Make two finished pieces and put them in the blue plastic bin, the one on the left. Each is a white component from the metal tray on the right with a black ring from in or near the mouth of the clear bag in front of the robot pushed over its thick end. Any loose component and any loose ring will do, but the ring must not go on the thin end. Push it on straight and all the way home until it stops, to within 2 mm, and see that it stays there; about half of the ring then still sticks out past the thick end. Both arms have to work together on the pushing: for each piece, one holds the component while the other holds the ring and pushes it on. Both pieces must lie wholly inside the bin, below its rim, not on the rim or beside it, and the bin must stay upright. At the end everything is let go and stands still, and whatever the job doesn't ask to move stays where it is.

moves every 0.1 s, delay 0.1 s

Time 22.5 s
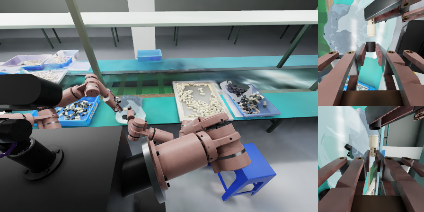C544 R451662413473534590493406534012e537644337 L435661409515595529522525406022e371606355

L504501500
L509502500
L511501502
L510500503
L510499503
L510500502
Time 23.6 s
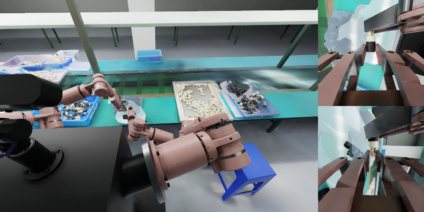C544 R452662414475534590493406534012e537644337 L442662411513595529523525406022e378601353

L496500498
L494499498
L492500498
L494500499
L497501499e494499503
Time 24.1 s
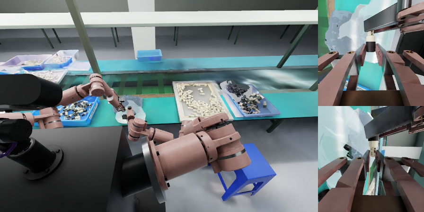C544 R451661413473534590493406533012e537644337 L440661410515595529523525406022e375603354

L499500500
hold
hold
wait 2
R500500500500500500519
R501500500500500500519
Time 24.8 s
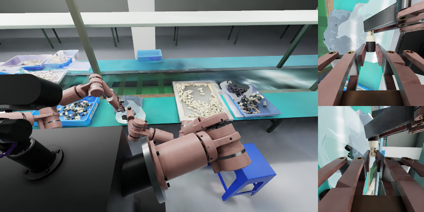C544 R450661412473534590493406533013e537644337 L440662409515595529522525406022e374603355

R505498496500500500515
R509496491
R519494487498500500500 L499500500
R529493484496500501500
R534498493492502502500 L490500500500498500490
